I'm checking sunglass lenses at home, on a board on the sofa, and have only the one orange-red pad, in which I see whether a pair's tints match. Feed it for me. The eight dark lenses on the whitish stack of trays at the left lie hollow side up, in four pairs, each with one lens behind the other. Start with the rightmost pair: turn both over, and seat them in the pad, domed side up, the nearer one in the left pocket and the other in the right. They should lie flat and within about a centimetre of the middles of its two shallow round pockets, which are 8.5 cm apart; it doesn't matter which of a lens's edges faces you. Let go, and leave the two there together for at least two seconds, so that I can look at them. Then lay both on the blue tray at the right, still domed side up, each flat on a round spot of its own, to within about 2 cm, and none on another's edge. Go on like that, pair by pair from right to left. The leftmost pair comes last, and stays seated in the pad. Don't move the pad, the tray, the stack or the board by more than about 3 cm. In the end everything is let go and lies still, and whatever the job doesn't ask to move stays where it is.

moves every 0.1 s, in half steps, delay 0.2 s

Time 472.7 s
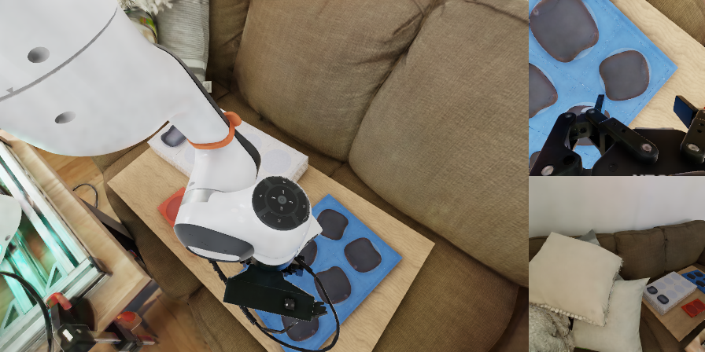C559 R480658283479598496405481525087e435495293

R467452544482552527500
R465460555483550524500
R463466566483548524500
R471474549484538519500
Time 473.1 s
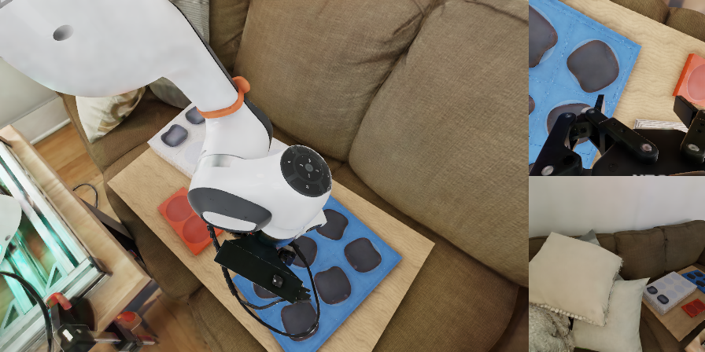C559 R474652294463593498419469550087e433492301

R470478552484536519500
R468480556484538519500
R473482545484534516500
R471486554482536517500
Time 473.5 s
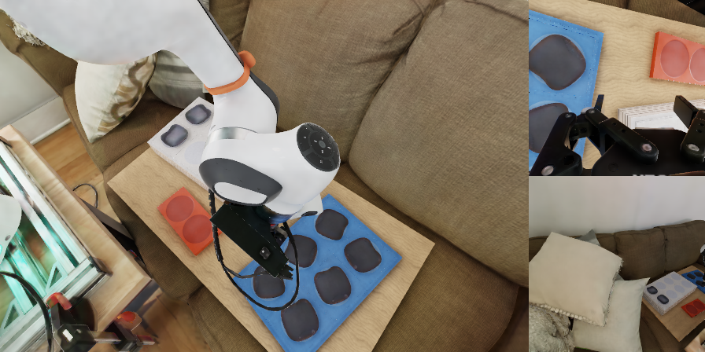C559 R469649305454589502433463564087e432492306

R469486560482540520500
R472490551485536517500
R472492558484536519500
R468494563483538521500
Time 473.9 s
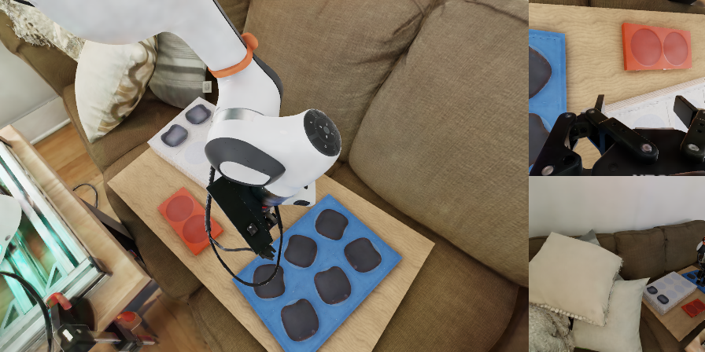C559 R464647315446584506448461576087e431493309

R471498554484534519500
R470498559484536519500
R469498565482538520500
R474498554484534519500
